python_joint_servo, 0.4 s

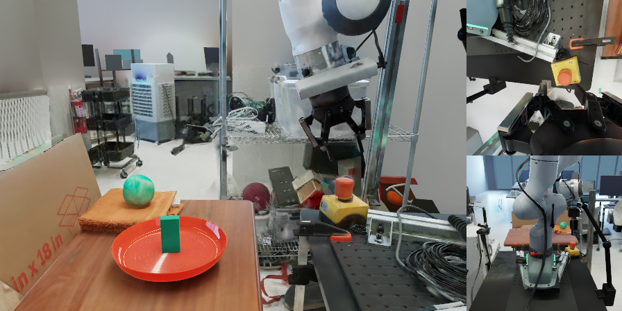R joints 31 -9 -64 -152 -25 128 77, 269 -205 145, -33 1 -94, 94 0 -33, 56. Camera 436 531 348, 8 -96 -28, -100 -8 0
arm.servo_j([0.546, -0.155, -1.123, -2.653, -0.430, 2.238, 1.344])
arm.gripper.move(0.056)

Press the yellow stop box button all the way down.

arm.servo_j([0.550, -0.142, -1.123, -2.654, -0.426, 2.247, 1.344])
arm.gripper.move(0.052)
